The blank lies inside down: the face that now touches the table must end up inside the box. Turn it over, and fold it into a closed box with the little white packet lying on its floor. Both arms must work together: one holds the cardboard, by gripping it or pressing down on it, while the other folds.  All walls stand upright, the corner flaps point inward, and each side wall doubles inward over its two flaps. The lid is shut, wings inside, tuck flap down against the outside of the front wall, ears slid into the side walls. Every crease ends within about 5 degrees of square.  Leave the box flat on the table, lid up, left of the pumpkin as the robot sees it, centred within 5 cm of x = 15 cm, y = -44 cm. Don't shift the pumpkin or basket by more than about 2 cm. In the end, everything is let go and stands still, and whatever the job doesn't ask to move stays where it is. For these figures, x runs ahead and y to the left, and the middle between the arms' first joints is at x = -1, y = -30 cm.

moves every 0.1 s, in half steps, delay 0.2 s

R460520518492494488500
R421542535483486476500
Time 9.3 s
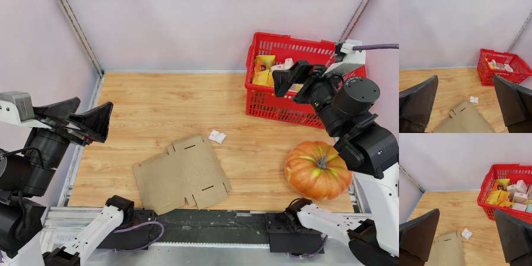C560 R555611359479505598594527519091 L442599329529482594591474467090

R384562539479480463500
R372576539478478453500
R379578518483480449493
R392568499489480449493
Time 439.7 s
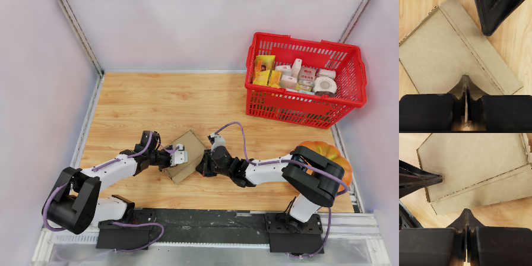C560 R492727341435559548575558532000 L478727348575563521507524403000

R480500515 L497516491
R480504515 L497516491
R480502515503502503500 L497516491
R478496516506502506500 L497516491
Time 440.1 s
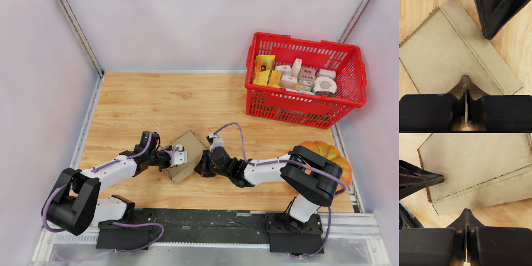C560 R492729341436560547576557531000 L478727347575563521507525403000

R478494516506502506500 L497514491
R480496515506502506500 L497514491
R482496515504502505500 L497514491
R481494513504502505500 L497516491
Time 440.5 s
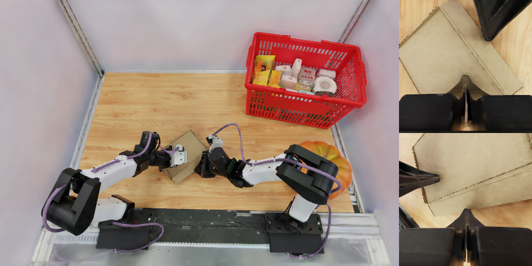C560 R492731341436561547576557531000 L478727347575563521507525403000

R483492512504502505500 L497516491
R483490512504502505500 L497516491
R483490512504502505500 L497514491
R483490512506502504500 L497514491
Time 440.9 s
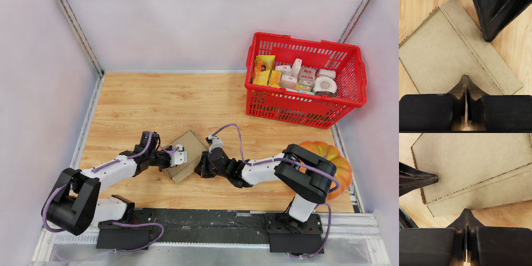C560 R491731342436561547576557531000 L478727347575563521507525403000

R483490512506502504500 L497514491
R487488511506502504500 L497516491
R490490508 L497516491
R496496501 L497516491
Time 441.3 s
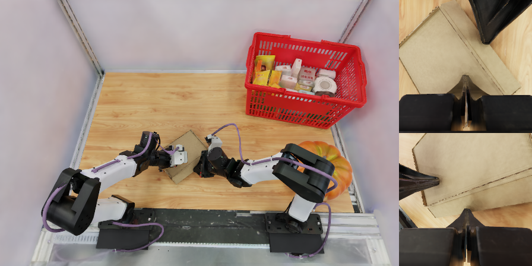C560 R490731343436559549576557531000 L478727347575563521507525403000

L497516491
R501502496 L497514491
R501504496 L497514491
R501504497 L497514491
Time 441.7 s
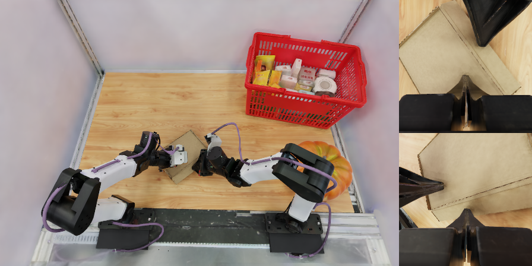C560 R489730344435557550575558531000 L478727347575563521507525403000

R503504497 L497516491
R502504499 L497516491
R501504497 L497516491
R501504497 L497514491
R501502497 L497514491
L497514491
L497516491
R500502500 L497516491
R498504501 L497516491
R497506499 L497514491
R496508499 L497514491
R494508500 L497514491
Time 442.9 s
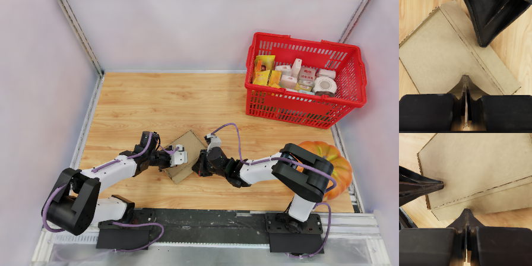C560 R489730343435558550576557531000 L478727347575563521507525403000

R494508502 L497516491
R493502504 L497516491
R494496506 L497516491
R494492506 L497514491
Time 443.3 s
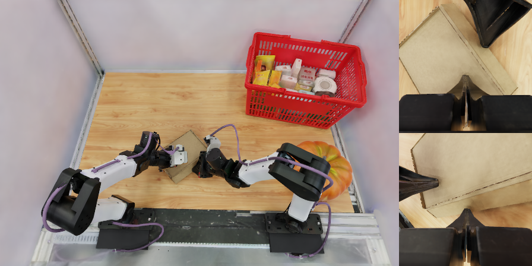C560 R489733343436560549576556531000 L478727347575563521507525403000

R494492506 L497514491
R494492506 L497514491
R494492506 L497516491
R495492504 L497516491
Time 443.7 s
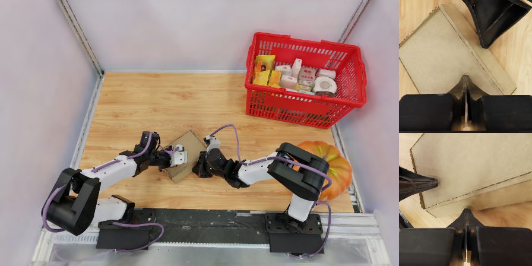C560 R489733343436559549576557531000 L478727347575563521507525403000

R495494504 L497516491
R497496503 L497514491
R499496503 L497514491
L497514491
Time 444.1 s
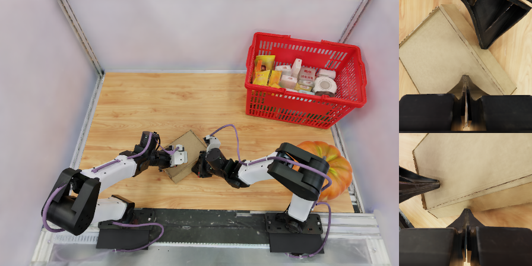C560 R488732343435558549576557531000 L478727347575563521507525403000

L497516491
L497516491
R499502503 L497516491
R499504503 L497514491
R497506505 L497514491
R497510505 L497514491
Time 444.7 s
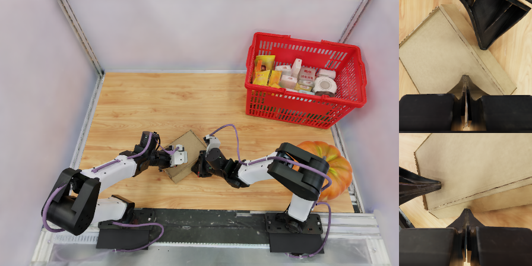C560 R488732343435558549575558532000 L478727347575563521507525403000

R496508506 L497516491
R496508508 L497516491
R498504507 L497516491
R500502506 L497514491
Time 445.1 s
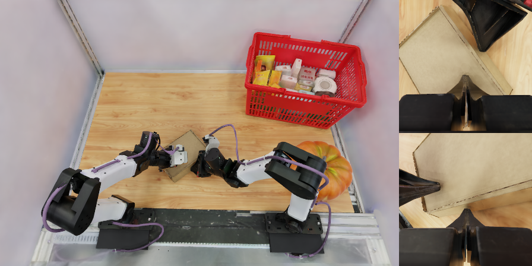C560 R487733344435558549576557531000 L478727347575563521507525403000

R501500504 L497514491
R501500504 L497516491
R501500504 L497516491
L497516491
